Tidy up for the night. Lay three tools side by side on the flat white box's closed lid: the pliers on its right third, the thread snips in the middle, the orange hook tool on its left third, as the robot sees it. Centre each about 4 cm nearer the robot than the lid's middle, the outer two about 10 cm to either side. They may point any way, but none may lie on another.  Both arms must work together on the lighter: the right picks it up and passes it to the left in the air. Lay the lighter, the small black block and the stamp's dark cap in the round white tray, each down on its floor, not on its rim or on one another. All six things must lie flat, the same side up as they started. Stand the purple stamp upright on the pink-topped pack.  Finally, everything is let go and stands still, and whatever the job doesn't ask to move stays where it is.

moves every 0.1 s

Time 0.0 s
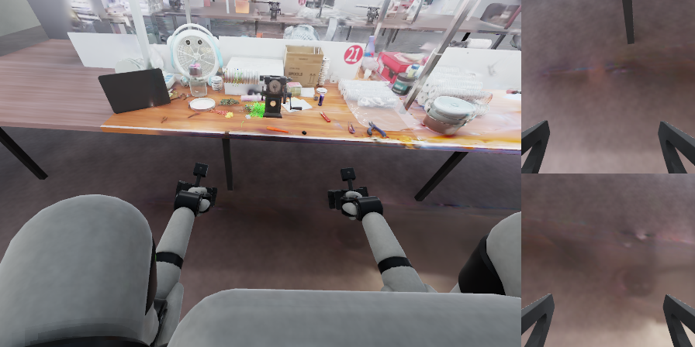C545 R589656382513567573598480501089e577601265 L449656383487567573597523497089e457601267

R500493500e500493500 L500493500e500493500 B500500497
R498487499e499487500 L500487499e500486499
R498482499e499481500 L500481500e500481499
R499480499e500479500 L500478500e500478500
R499480499e500478500 L500478500e500478500
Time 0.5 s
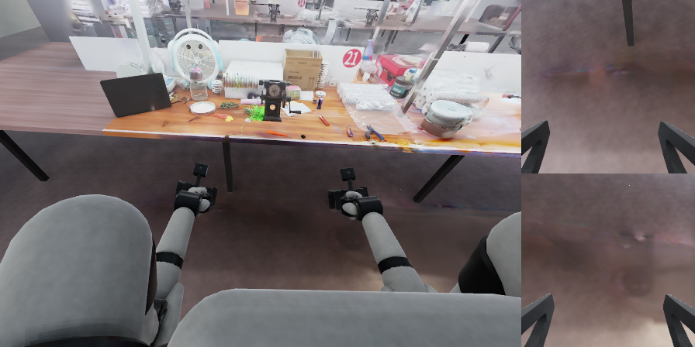C545 R587658380513567573598480501089e576603264 L448658380486567573597523498089e457603264

R498479499e499478500 L500478500e500478499
R498478499e499478500 L500478500e501478499
R498479499e499478500 L500478499e500478499
R499480499e500477500 L500478499e500477499
R499480499e500478500 L500478500e500477500
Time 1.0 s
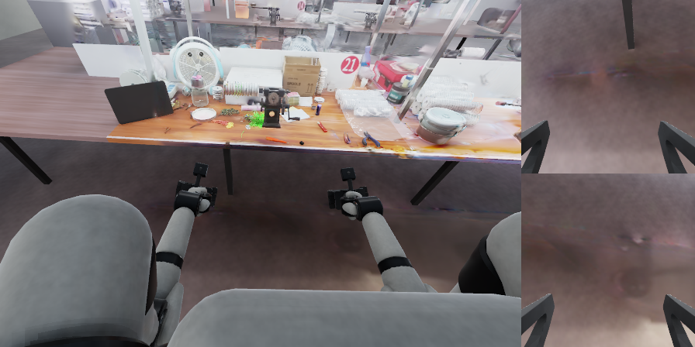C545 R587655377512567573598480501089e577600261 L448655377486567573597523498089e457600261

R498479499e499478500 L500478500e500478500
R498479499e499478499 L500478499e500478499
R498479499e499478499 L500478499e500478499
R499479499e500478499 L500478500e500478500
R499479499e500478499 L500478500e501478500
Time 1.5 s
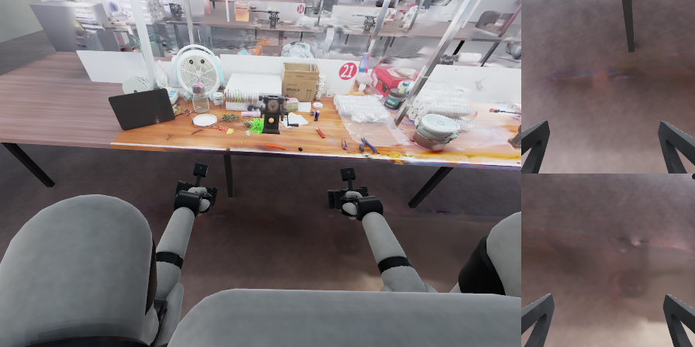C545 R584659380513567573598480500089e572603264 L445658381487567573597523497089e453604265

R499479498e500478499 L500478499e501478500
R498479499e499478499 L500478499e500477500
R498480499e499478500 L500478500e500477500
R499480499e500478500 L500478500e500478500
R499479499e500478499 L500478500e500478500
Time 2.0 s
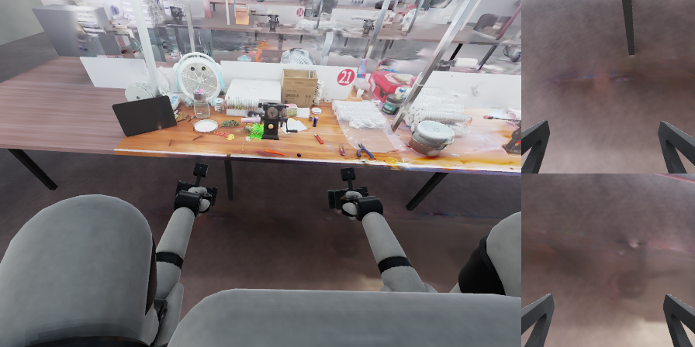C545 R585654383512567573598480502089e576599267 L446654382485567573597523498089e456599266

R498479499e499478499 L500478500e500478500
R498479499e499478499 L500478500e501478499
R499479499e500477499 L500478500e501477499
R499479499e500477499 L500478499e500477499
R498479499e499478499 L500478499e500478499
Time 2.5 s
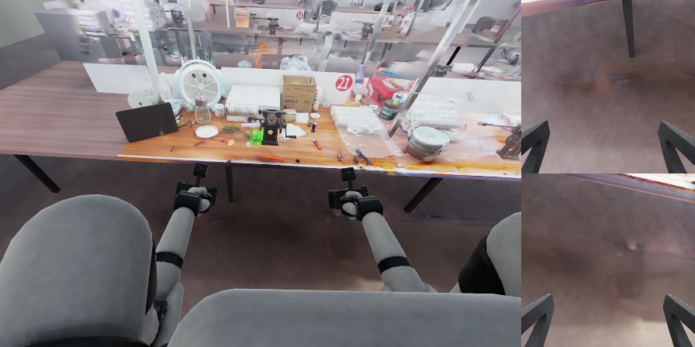C544 R585656382513567573598480501089e575601266 L446656382486567573597523498089e455601266

R498479499e499478499 L500478499e500478499
R498484499e500483499 L500483500e500483500
R499491499e500490499 L500490500e500490500
R498498498e499495499 L500496500e501495500
R497500499e499497500 Le501497500
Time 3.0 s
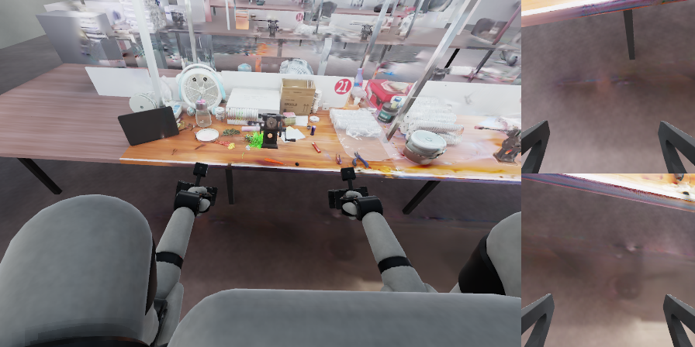C546 R584661380513567573598480501089e573606263 L444661380487567573597523497089e453606264

R498500499e499497500 Le501497500
R498501498e499497500 Le501497500
R497500498
R498501498
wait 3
R501497495500499501500 L505495497500503499500
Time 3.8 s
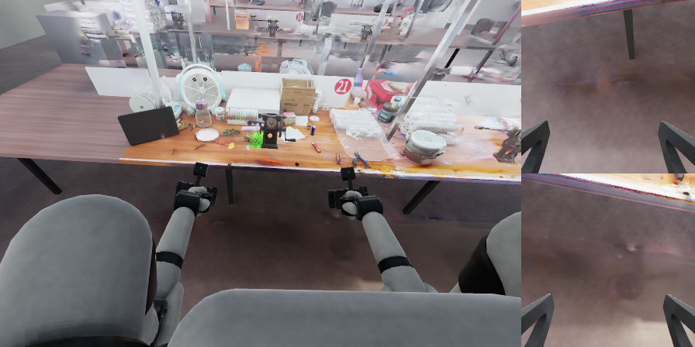C546 R584661379513567573598481501089e573606262 L445660380487567573597523497089e452606263

R503494491500498502500 L509492495499506499500
R507488480500495504500 L521485489498514498500
R511485471499493505500 L530483481497520497500
R517484459499491506500 L535480477497525498500
R517487451498489508500 L536481475495526498500
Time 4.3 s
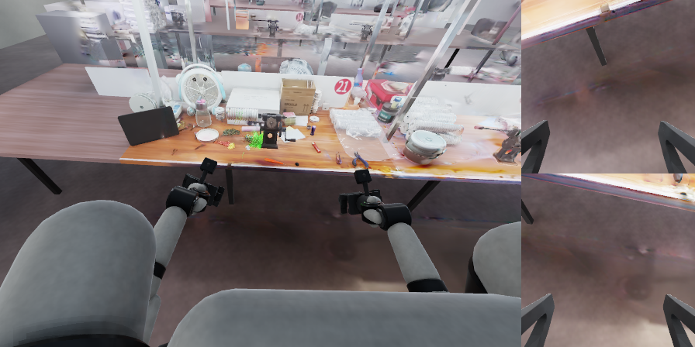C546 R587654370501567575599488510089e581607251 L456651376508568573594519472089e443605258

R516494451497490507500 L538482475494527498500
R513500456497491507500 L537481476495527499500
R506502469498493506500 L537483476495527499500
R505502480499495503500 L536482479496527499500
R499499492500497502500 L537483479496527500500
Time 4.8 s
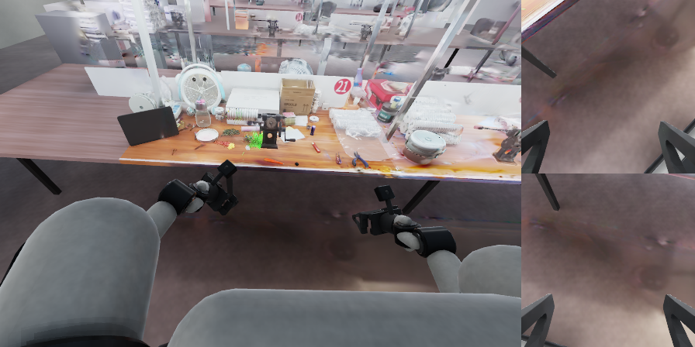C544 R599644353483569570597499525089e597595235 L483634361542574552570510429089e436585255

R500496499 L538484479497528500500
R500497501 L537485480497528500500
R500497501 L534488481497527502500
R499497501 L535490482497527502500
R499497501 L534492482497527502500
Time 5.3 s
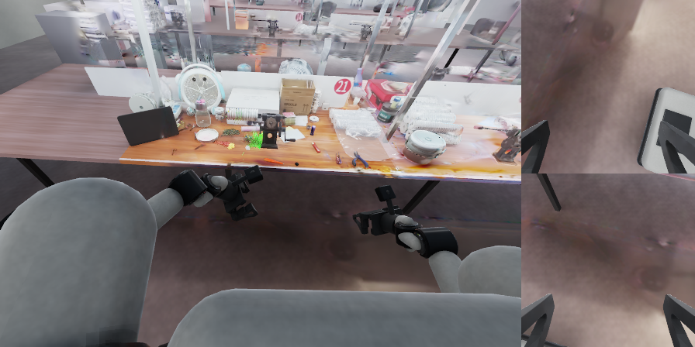C544 R598644353482569571597499525089e597595235 L502630350560576524533504406089e430576262

R500498500 L531494484498525502500
R500497501 L531495485498523502500
R501498500 L524496490499517501500
L516496495500511501500
L506498499500505501500
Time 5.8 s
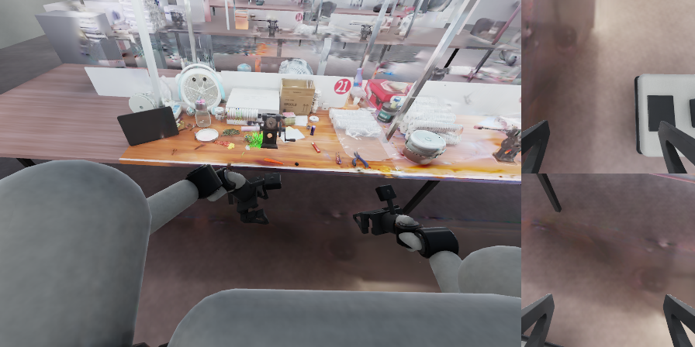C544 R599643353482568571597499526089e597595235 L514629343561579500501500400089e433572271

L503498499
L501498500
hold
hold
hold
hold
